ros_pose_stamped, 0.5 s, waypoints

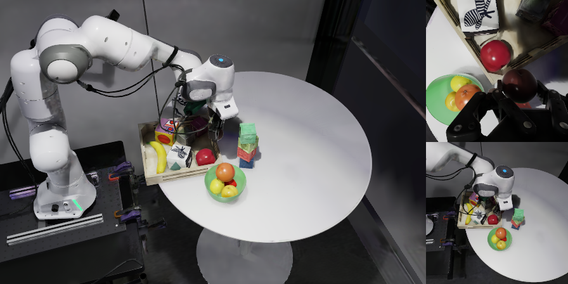R 549 12 156, -3 3 -100, 58 81 1, 53. Camera 282 -898 1222, 17 63 -76, 96 -27 0
pose: {position: {x: 0.5489, y: 0.0116, z: 0.1559}, orientation: {x: -0.306, y: -0.952, z: -0.011, w: 0.017}}
gripper: {position: 0.0529}

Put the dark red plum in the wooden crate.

pose: {position: {x: 0.5118, y: 0.0874, z: 0.0649}, orientation: {x: -0.331, y: -0.944, z: 0.000, w: -0.003}}
gripper: {position: 0.0125}
